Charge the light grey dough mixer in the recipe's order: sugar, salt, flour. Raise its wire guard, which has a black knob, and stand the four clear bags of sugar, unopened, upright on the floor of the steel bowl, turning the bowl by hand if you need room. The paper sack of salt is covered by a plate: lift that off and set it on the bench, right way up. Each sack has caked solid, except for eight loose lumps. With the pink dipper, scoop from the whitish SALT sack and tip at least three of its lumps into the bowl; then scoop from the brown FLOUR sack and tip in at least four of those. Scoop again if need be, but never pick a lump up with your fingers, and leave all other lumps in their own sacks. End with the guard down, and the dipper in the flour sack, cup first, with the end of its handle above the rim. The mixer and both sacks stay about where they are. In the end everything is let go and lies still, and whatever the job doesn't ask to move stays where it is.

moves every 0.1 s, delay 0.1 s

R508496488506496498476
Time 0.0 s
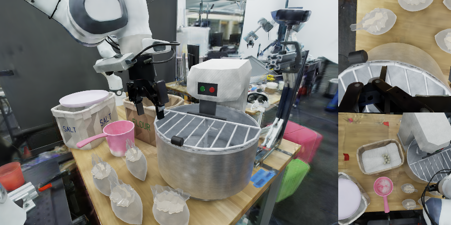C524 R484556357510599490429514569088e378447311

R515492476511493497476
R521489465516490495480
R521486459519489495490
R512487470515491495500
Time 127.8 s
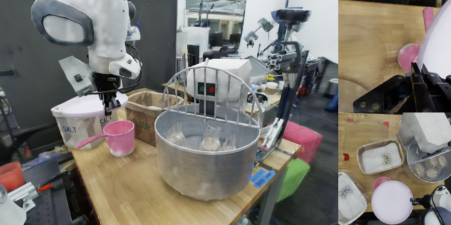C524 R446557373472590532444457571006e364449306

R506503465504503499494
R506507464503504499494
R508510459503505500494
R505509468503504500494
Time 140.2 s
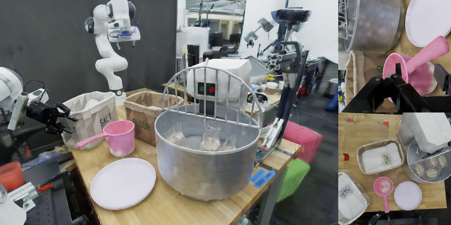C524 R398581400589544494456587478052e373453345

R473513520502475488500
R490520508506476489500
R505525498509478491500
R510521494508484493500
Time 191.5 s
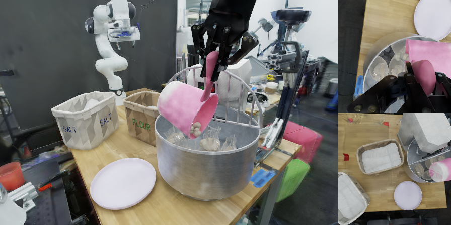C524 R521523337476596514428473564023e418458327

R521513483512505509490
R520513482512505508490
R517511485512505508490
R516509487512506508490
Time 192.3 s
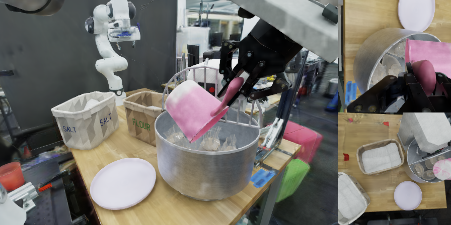C524 R527532328463585538440447560023e437471321

R509505493506504504490
R508505493506504504490
R508505493506504504490
R508504493506504504490
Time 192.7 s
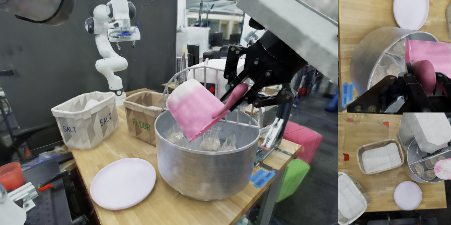C524 R529534326460580544444441558023e441476318

R507502495504504503490
R506501496502503502490
R505499499
R504497501
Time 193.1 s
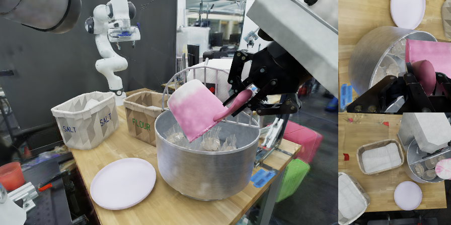C524 R529536324459578547446437556023e444479316

R504496501
R504497500
R503498499500503501490
R502499499
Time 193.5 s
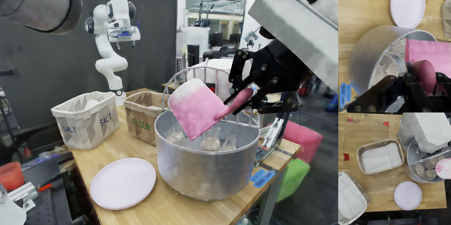C524 R530535325459578548446437556023e444479316

hold
hold
hold
hold
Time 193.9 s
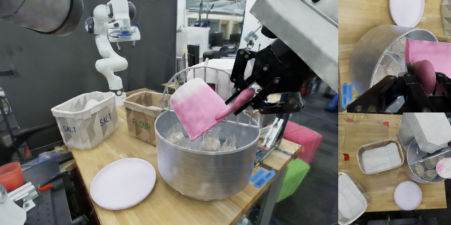C524 R530535324459577549448437557023e445480315

hold
hold
R484485509497496496490
R469470518493492493490
R454458527490489490490
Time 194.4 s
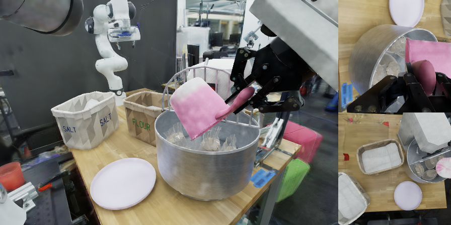C524 R530534326459578547447437557023e443478316

R442451532488486487490
R441458531490486488490
R442469527492487490490
R447481523493488493490
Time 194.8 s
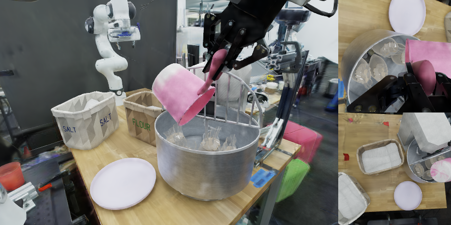C524 R519518336462587532434450557023e429465323

R460494514495491495490
R464498517495491496490
R465499521494490497490
R463496526493488497490
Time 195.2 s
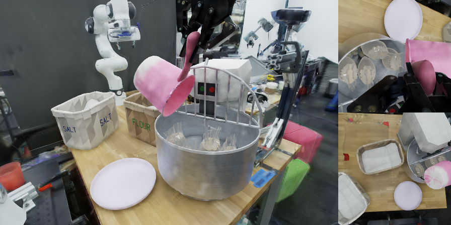C524 R508512343463589525427455552023e417457324

R470497521494490497490
R470497522493489497490
R470498523493488497490
R467498527492487497490
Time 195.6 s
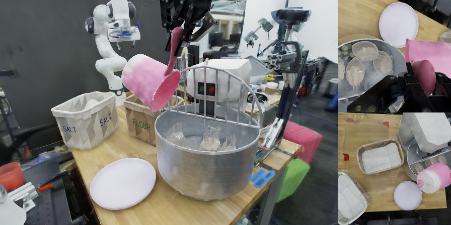C524 R501509352461591516422459547023e411454325

R472499521494489498490
R471499522494490498490
R470500523494490498490
R468500527494489498490
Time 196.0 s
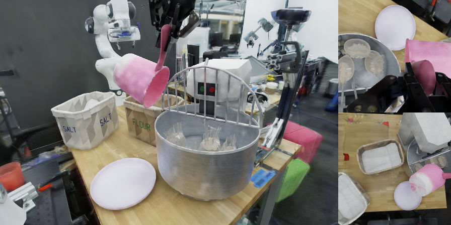C524 R494507362461592508418462542023e408453326

R472501520495491498490
R473501522495492497490
R474502524496493496490
R472502529497493495490
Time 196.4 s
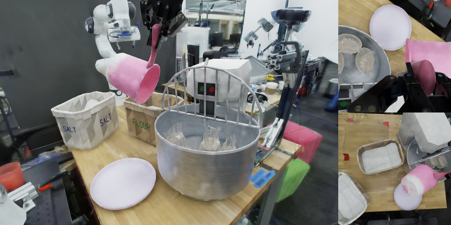C524 R488506372462592503415463537023e405452328

R478504522497494495490
R481506525498496493490
R483508528500497491490
R482509533501498490490
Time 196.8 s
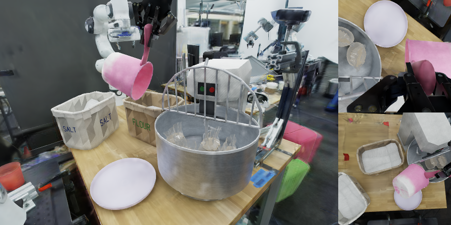C524 R482505382464593501413466534023e403452328

R481510537502500489490
R481511539503501489490
R483512534504502489490
R484513534504503489490
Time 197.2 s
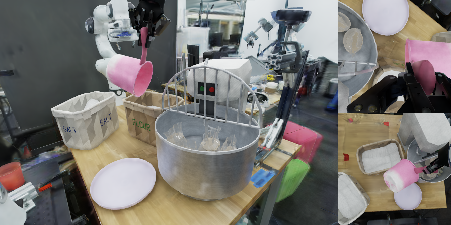C524 R478506395471596504411472535023e399451328

R485514536504504489490
R485514534504504490490
R485514536504505490490
R486515538503506490490
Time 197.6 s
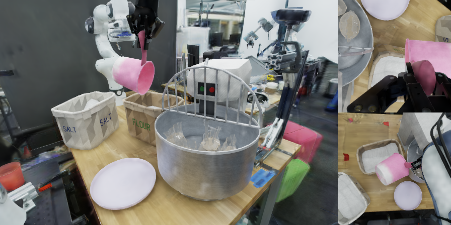C524 R476509408479597509411477539023e396450328

R486515538503506489490
R488515539501508489490
R490515539500509489490
R492515540499510489490
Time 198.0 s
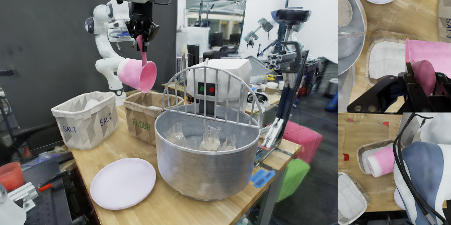C524 R472511421487598514414482547023e394450329

R496514529498507491490
R497522527498507490490
R498528527499508489490
R497532529500508488490
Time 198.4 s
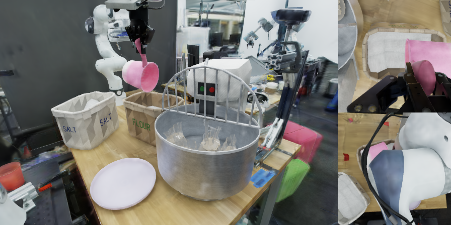C524 R470515432494599515419487557023e394450332

R492541520501505488490
R489547510502502487490
R488551500503500487490
R486552493504499487490
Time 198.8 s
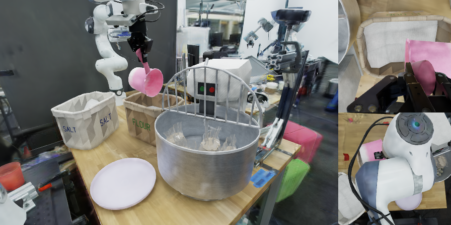C524 R470525440504598517423492563023e394451334

R483550488504498488490
R480548485504497488490
R481534486503496490490
R481534486503496490490
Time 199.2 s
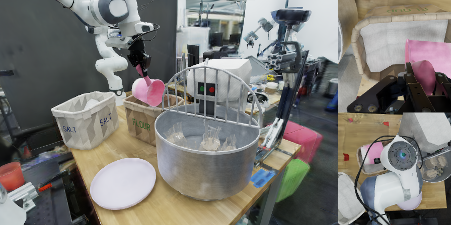C524 R468541441512597521424495565023e392450333

R482535488504496489490
R482539488505496488490
R481534489504495490490
R482531489503495492490
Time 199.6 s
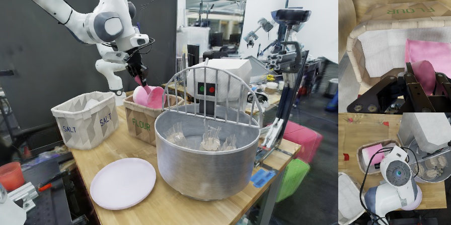C524 R467552440518595525425497566023e391450332

R484525491503495493490
R486522492503495493490
R487520494502495493490
R488519495501494494490
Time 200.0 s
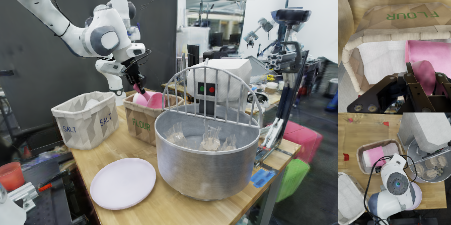C524 R465559438522593529425497566023e391450332

R488516496501494494490
R489514497501494495490
R489512497501495495490
R489512497501495495490
